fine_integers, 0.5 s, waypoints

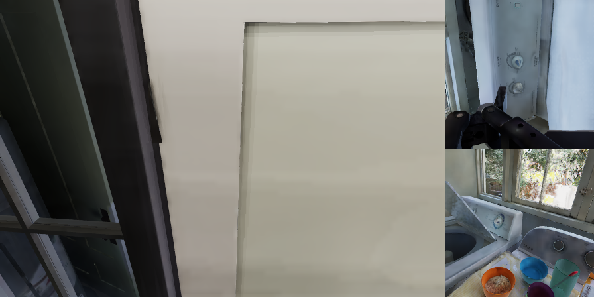R 406 328 362, 63 12 -77, -77 -8 -64, 88. Camera -187 -1413 1011, -18 86 -48, 98 21 0
40618,32772,36209,-19015,16765,-5583,8800

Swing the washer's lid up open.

54831,33368,43606,-18713,16785,-6555,8787
